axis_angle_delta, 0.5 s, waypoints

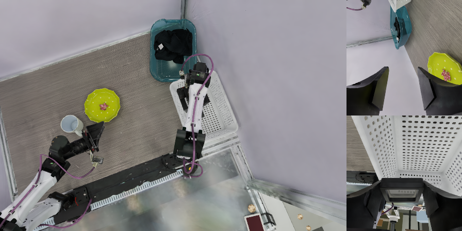R 202 -432 153, -1 8 -100, -3 -100 -8, 69. L 250 -8 187, 15 -93 -33, -6 32 -94, 55. Camera 9 -263 1107, 19 -7 -98, -35 -94 0

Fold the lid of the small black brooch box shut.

right position: -3.8 -5.0 -5.3; rotation: -1.00 0.08 -0.04 4.0; gripper: 5.9
